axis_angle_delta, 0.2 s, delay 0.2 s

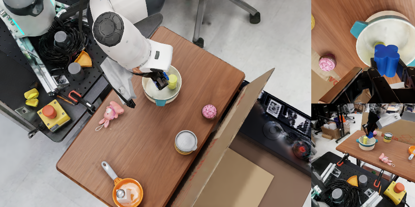R 506 62 116, 21 26 -94, -93 35 -11, 35. Camera 733 -250 1041, -19 24 -95, 78 62 0

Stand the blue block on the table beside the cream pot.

position: 0.4 1.9 0.0; rotation: -0.92 0.39 0.00 8.3; gripper: 0.0
